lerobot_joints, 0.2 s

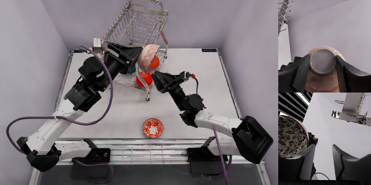R joints 43 72 30 69 8 89, 271 -34 371, 74 51 44, 33 29 -90, 35. L joints -44 66 82 -14 -13 -73, 275 47 498, 85 -52 4, -18 -22 96, 51. Camera -177 25 969, 51 2 -86, 0 -100 -3
{"right_j1.pos": 43.0, "right_j2.pos": 71.9, "right_j3.pos": 29.6, "right_j4.pos": 69.1, "right_j5.pos": 7.9, "right_j6.pos": 89.5, "right_grip.pos": 41, "left_j1.pos": -44.4, "left_j2.pos": 65.9, "left_j3.pos": 82.0, "left_j4.pos": -13.6, "left_j5.pos": -12.8, "left_j6.pos": -72.6, "left_grip.pos": 60}

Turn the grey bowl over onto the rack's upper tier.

{"right_j1.pos": 39.9, "right_j2.pos": 70.0, "right_j3.pos": 29.9, "right_j4.pos": 57.4, "right_j5.pos": 6.4, "right_j6.pos": 87.4, "right_grip.pos": 42, "left_j1.pos": -41.6, "left_j2.pos": 71.2, "left_j3.pos": 88.9, "left_j4.pos": -16.7, "left_j5.pos": -11.5, "left_j6.pos": -65.6, "left_grip.pos": 41}
